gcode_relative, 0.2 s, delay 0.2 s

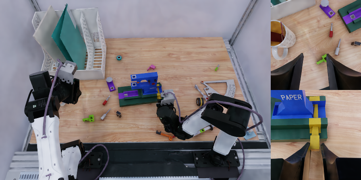R 272 -78 38, 95 11 -29, 11 -99 0, 16. L 229 302 238, 78 -26 -57, -34 -94 -4, 37. Camera -200 51 920, 53 0 -85, -1 -100 -1

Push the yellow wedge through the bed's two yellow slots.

T1 G91 G1 X4.9 Y-1.2 Z-1.4 A0.0 B0.0 C0.0 S0.0
T2 G91 G1 X0.0 Y0.0 Z0.0 A0.0 B0.0 C0.0 S35.8
